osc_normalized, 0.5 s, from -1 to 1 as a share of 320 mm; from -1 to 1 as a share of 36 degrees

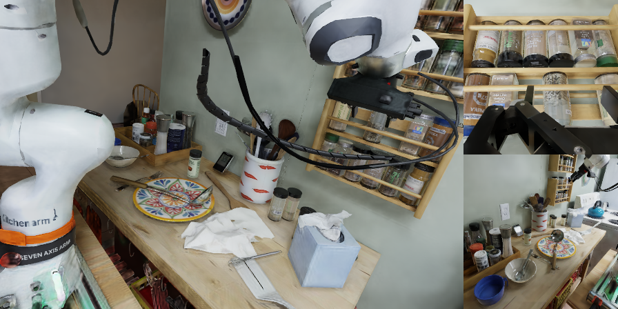R 622 -323 408, 69 7 -72, -10 100 1, 75. Camera -80 -530 508, 69 62 -37, 71 -68 17

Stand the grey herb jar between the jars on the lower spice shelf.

[0.000, 0.001, 0.000, 0.004, 0.002, -0.001, -0.71]
